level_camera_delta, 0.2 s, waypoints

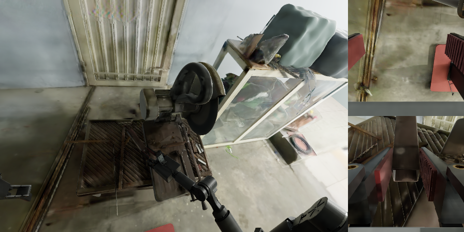R 33 760 358, -65 42 63, 69 -1 72, 28. L -395 686 87, -1 100 0, 96 1 28, 86. Camera 864, 19 75 63, 97 -25 0

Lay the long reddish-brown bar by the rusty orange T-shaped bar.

R491502499500506497472
